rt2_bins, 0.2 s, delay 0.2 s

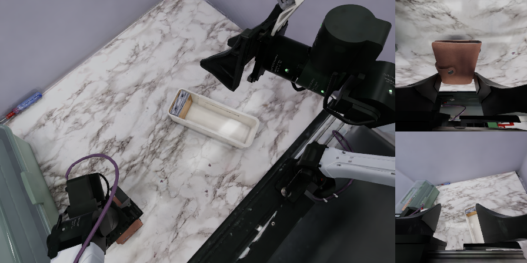R 310 -232 370, 98 16 -14, 10 -94 -33, 88. L 268 162 61, 15 0 -99, -1 -100 0, 75. Camera 149 3 752, 21 -22 -95, -72 -69 0

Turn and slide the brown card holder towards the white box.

0 128 128 128 128 128 128 0 129 114 128 128 129 156 57
